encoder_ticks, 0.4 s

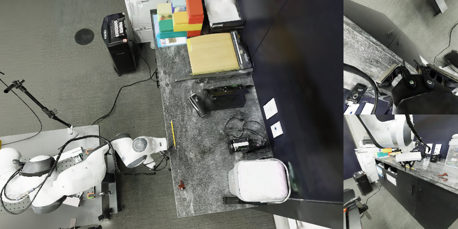R joints -22 49 33 -97 -38 152 -14, 724 117 30, 26 12 -96, -68 72 -10, 31. Camera 768 -132 1427, 3 30 -95, 100 -10 0
1794,2608,2426,942,1611,3781,1888,31

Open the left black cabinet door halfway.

1890,2590,2268,891,1582,3919,2205,36
